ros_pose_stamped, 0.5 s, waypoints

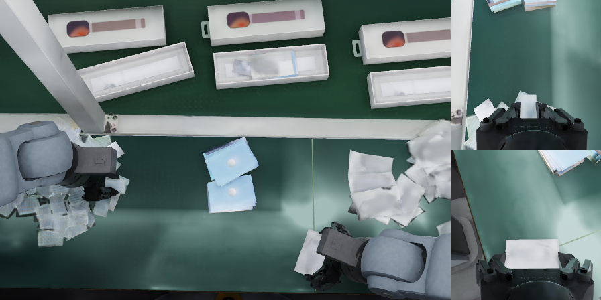R 228 -173 7, 10 27 -96, 94 -35 0, 83. L 356 216 20, 0 -23 -97, -100 0 0, 25. Camera 148 -2 1265, 22 0 -97, 2 -100 0
right_pose: {position: {x: 0.2279, y: -0.1731, z: 0.0071}, orientation: {x: -0.811, y: -0.565, z: -0.121, w: 0.085}}
right_gripper: {position: 0.0826}
left_pose: {position: {x: 0.3564, y: 0.2165, z: 0.0205}, orientation: {x: 0.701, y: -0.704, z: 0.081, w: 0.080}}
left_gripper: {position: 0.0251}

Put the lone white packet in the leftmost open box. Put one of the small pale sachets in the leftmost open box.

right_pose: {position: {x: 0.2334, y: -0.1593, z: 0.0365}, orientation: {x: -0.812, y: -0.565, z: -0.121, w: 0.085}}
right_gripper: {position: 0.0758}
left_pose: {position: {x: 0.3573, y: 0.2081, z: 0.0522}, orientation: {x: 0.703, y: -0.703, z: 0.074, w: 0.080}}
left_gripper: {position: 0.0148}
